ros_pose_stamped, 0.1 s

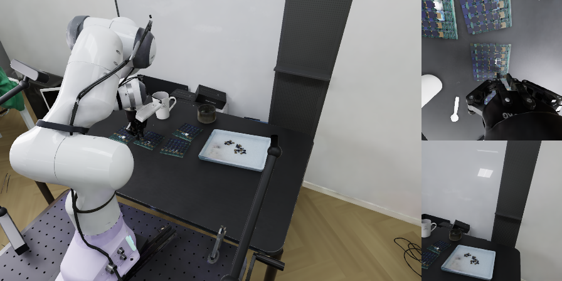R 553 294 36, -1 0 -100, -99 11 1, 23. Camera -285 -437 862, 71 31 -63, 39 -92 -1
pose: {position: {x: 0.5527, y: 0.2941, z: 0.0362}, orientation: {x: 0.668, y: -0.744, z: -0.004, w: 0.003}}
gripper: {position: 0.0234}

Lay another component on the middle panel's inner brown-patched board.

pose: {position: {x: 0.5571, y: 0.2959, z: 0.0287}, orientation: {x: 0.666, y: -0.746, z: 0.000, w: 0.003}}
gripper: {position: 0.0000}
